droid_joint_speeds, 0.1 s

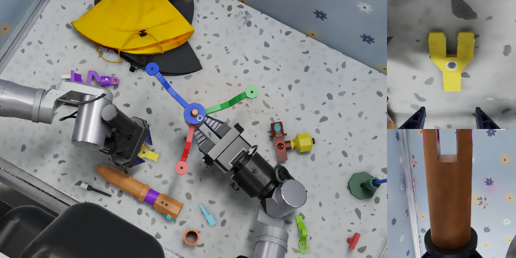R joints -26 -19 17 -59 -128 66 -24, 401 18 172, 26 96 0, -96 26 0, 22. L joints -49 57 -66 -115 63 60 -75, 286 92 58, 3 -27 -96, 99 12 0, 45. Camera 191 -101 1317, 16 9 -98, 48 -87 0

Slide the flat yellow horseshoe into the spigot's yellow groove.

[0.00, 0.00, 0.00, 0.00, 0.00, 0.00, 0.00, 1.00, 0.02, -0.13, -0.06, 0.19, -0.01, -0.03, 0.07, 0.56]
